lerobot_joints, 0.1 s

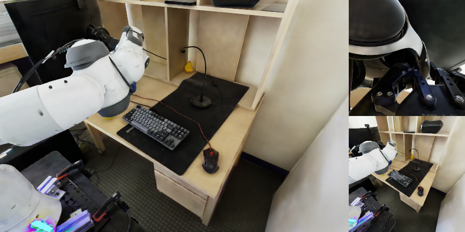R joints -22 83 75 -76 43 126 -66, 662 478 357, -12 95 30, -54 -31 78, 26. Camera 91 -471 621, 62 45 -65, 58 -81 -2
{"j1.pos": -22.4, "j2.pos": 83.0, "j3.pos": 75.3, "j4.pos": -75.8, "j5.pos": 42.5, "j6.pos": 125.8, "j7.pos": -66.3, "grip.pos": 30}

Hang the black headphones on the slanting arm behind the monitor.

{"j1.pos": -22.5, "j2.pos": 83.1, "j3.pos": 75.5, "j4.pos": -76.2, "j5.pos": 42.7, "j6.pos": 126.4, "j7.pos": -66.7, "grip.pos": 47}
